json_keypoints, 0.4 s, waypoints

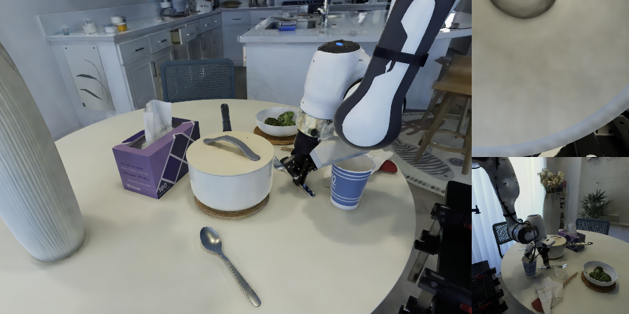R 512 -62 14, 18 -11 -98, 51 86 0, 12. Camera 302 503 435, 50 -70 -51, -82 -57 -3
{"arm": {"points": [490.4, -48.7, 131.5, 503.8, -75.6, 14.3, 520.1, -48.2, 14.2]}}

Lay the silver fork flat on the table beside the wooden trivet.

{"arm": {"points": [487.9, -48.6, 130.5, 504.1, -70.4, 13.2, 514.4, -53.2, 13.2]}}
